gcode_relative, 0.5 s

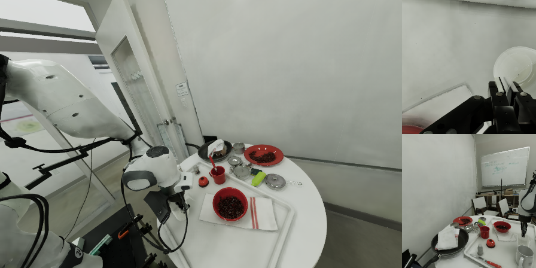R 380 -75 97, -1 8 -100, -8 99 8, 3. Camera 304 -470 592, 55 74 -38, 71 -66 -25

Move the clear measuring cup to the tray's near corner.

G91 G1 X-2.6 Y-27.0 Z6.3 A0.0 B0.0 C0.0 S0.0
